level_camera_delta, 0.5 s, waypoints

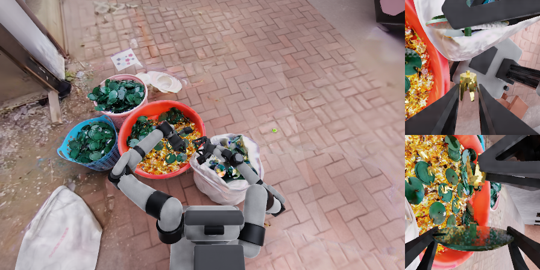R -31 1113 524, -82 44 37, -28 -87 40, 76. L -99 1099 491, 47 84 -28, 43 -49 -76, 21. Camera 1755, 0 88 47, 100 -1 0

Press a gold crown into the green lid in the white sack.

R500500500500500500490 L519502510499500498487
